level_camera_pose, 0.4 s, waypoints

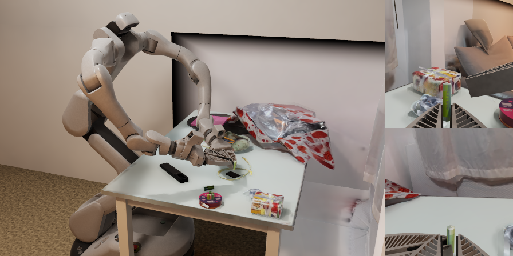R 143 722 1577, 91 34 24, 16 25 -95, 15. L 174 756 1602, 33 17 -93, -94 0 -34, 8. Camera 845, 0 34 94, 100 0 0
R536680644591534524516525405015 L544689651533517407406500466008

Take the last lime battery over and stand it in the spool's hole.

L544688651534517407406500466005
